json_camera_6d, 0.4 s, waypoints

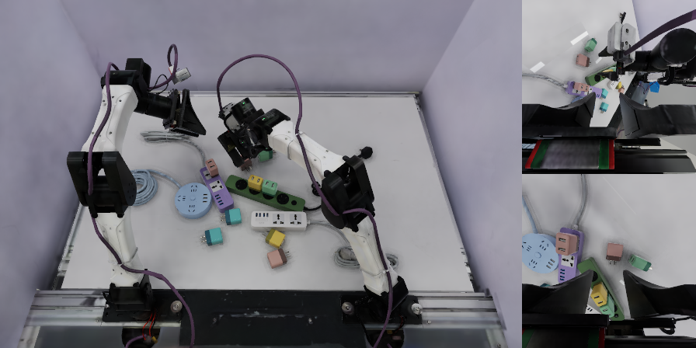R -50 -56 1019, -36 11 92, 75 -56 36, 61. L -169 -118 918, 85 17 50, 50 0 -86, 52. Camera 934, -1 -52 -85
{"right": {"position": [-0.050, -0.056, 1.019], "rotation": [-0.556, -0.823, -0.117, 0.748, -0.557, 0.362], "gripper": 0.061}, "left": {"position": [-0.169, -0.118, 0.918], "rotation": [0.143, -0.986, 0.085, 0.503, -0.001, -0.864], "gripper": 0.052}}

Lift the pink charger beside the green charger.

{"right": {"position": [-0.051, -0.059, 1.045], "rotation": [-0.495, -0.866, -0.075, 0.816, -0.492, 0.304], "gripper": 0.061}, "left": {"position": [-0.169, -0.118, 0.918], "rotation": [0.143, -0.986, 0.087, 0.503, -0.003, -0.864], "gripper": 0.051}}
